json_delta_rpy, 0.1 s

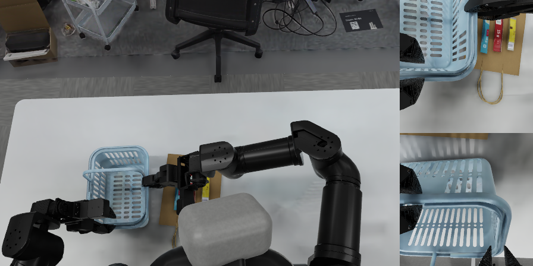R 318 220 144, -1 71 -70, -1 70 71, 14. L 195 312 180, 2 -42 -91, -100 -4 0, 20. Camera 23 32 1295, 38 1 -92, -2 -100 -1

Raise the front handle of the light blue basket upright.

{"right": {"grip": 0.00}, "left": {"position": {"x": 0.0, "y": 0.6, "z": -1.3}, "rotation": {"roll": -0.1, "pitch": 0.3, "yaw": -0.5}, "grip": 0.22}}
